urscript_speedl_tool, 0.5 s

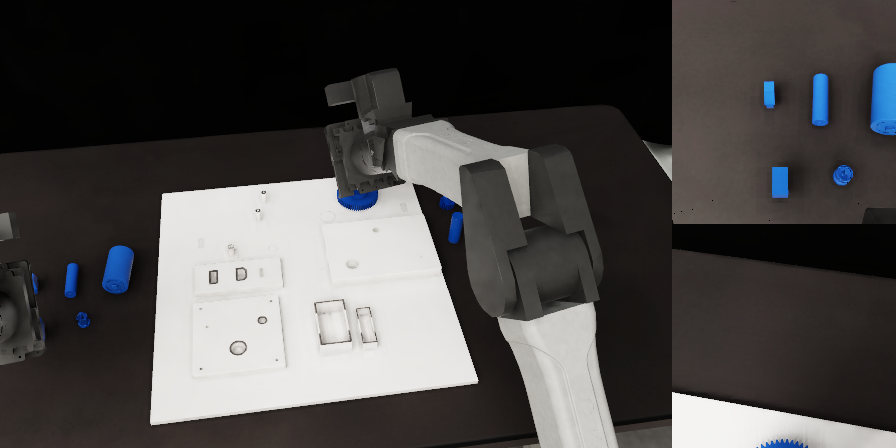R 38 674 741, -24 67 70, 95 0 32, 46. L -353 638 435, -19 70 69, 97 0 26, 29. Camera 706, 0 71 70, 100 0 0

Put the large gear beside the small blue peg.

speedl(in_tool([-0.004, 0.001, 0.001, 0.00, 0.00, 0.00]), a=5) # right
rq_move(102) # right
speedl(in_tool([0.000, 0.000, 0.000, 0.00, 0.00, 0.00]), a=5) # left
rq_move(154) # left
